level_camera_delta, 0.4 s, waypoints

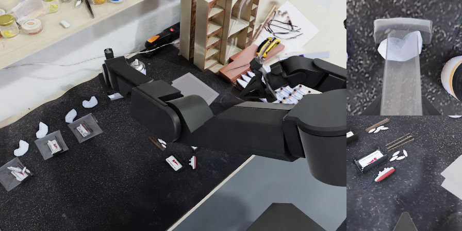R 212 791 772, -81 58 -4, -5 0 100, 0. L -187 846 852, -13 91 38, 94 -1 34, 31. Camera 920, 0 75 66, 100 0 0

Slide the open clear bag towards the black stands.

R500500500500500500500 L493491473487505497489
